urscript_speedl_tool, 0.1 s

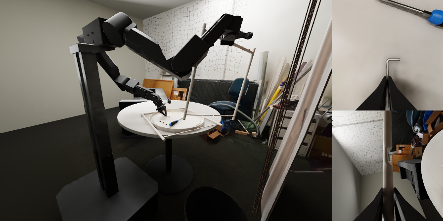R 343 -157 822, 23 13 96, -16 98 -9, 16. L -5 380 1037, 50 86 -10, -21 0 -98, 3. Camera 409, 0 31 95, 100 0 0

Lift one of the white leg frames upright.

speedl(in_tool([0.001, 0.005, -0.001, 0.00, 0.01, -0.04]), a=5) # right
rq_move(255) # right
speedl(in_tool([0.005, 0.005, -0.008, 0.00, 0.00, 0.00]), a=5) # left
rq_move(255) # left
